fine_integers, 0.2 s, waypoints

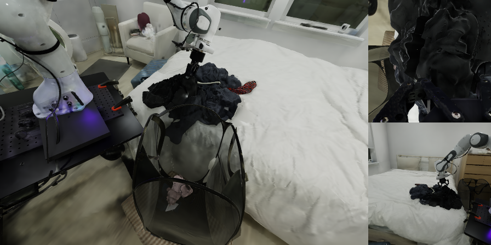R 540 -170 208, -37 -7 -93, 83 42 -36, 58. Camera 49 -698 638, 47 49 -74, 79 -61 9
53990,-17037,20790,-15072,-23974,3718,5776

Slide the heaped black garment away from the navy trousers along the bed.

53889,-17238,20885,-14963,-24029,3673,1794
